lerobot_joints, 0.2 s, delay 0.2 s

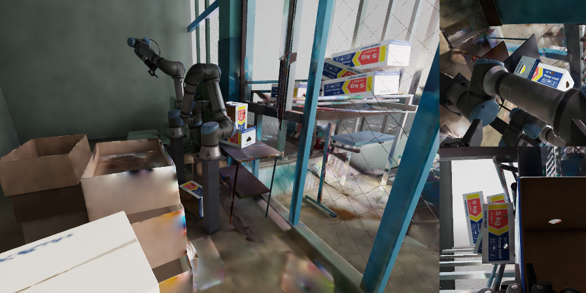R joints 6 -114 -130 64 -28 92, 342 -47 930, 92 -39 -1, 0 3 -100, 5. L joints 31 -95 -53 -170 86 75, 5 593 1177, 47 -58 -66, 55 -40 74, 88. Camera -677 -1432 1173, 53 78 -34, 83 -56 0
{"right_j1.pos": 6.1, "right_j2.pos": -114.4, "right_j3.pos": -130.2, "right_j4.pos": 63.7, "right_j5.pos": -27.9, "right_j6.pos": 92.0, "right_grip.pos": 6, "left_j1.pos": 31.4, "left_j2.pos": -95.3, "left_j3.pos": -52.5, "left_j4.pos": -169.7, "left_j5.pos": 85.8, "left_j6.pos": 74.7, "left_grip.pos": 100}

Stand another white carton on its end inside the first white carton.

{"right_j1.pos": 6.1, "right_j2.pos": -118.1, "right_j3.pos": -130.5, "right_j4.pos": 67.6, "right_j5.pos": -28.0, "right_j6.pos": 92.1, "right_grip.pos": 0, "left_j1.pos": 31.4, "left_j2.pos": -95.3, "left_j3.pos": -52.5, "left_j4.pos": -169.7, "left_j5.pos": 85.8, "left_j6.pos": 74.7, "left_grip.pos": 100}
